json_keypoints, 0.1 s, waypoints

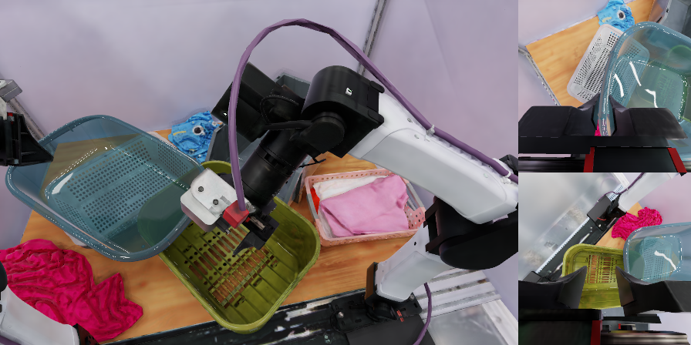R 85 10 340, -33 69 -65, 73 62 29, 60. L 391 364 281, 61 -47 -64, -50 -85 15, 17. Camera -121 -3 717, 63 -14 -76, -21 -98 0
{"right": {"points": [124.5, -72.6, 418.1, 55.9, -15.1, 328.8, 113.8, 34.5, 351.7]}, "left": {"points": [317.9, 420.0, 357.1, 382.1, 347.9, 283.4, 400.8, 379.8, 277.9]}}

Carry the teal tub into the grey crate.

{"right": {"points": [147.0, -44.9, 425.9, 72.5, 8.4, 338.7, 129.1, 61.1, 359.2]}, "left": {"points": [326.8, 396.4, 343.9, 372.4, 313.4, 269.4, 385.0, 327.9, 263.8]}}
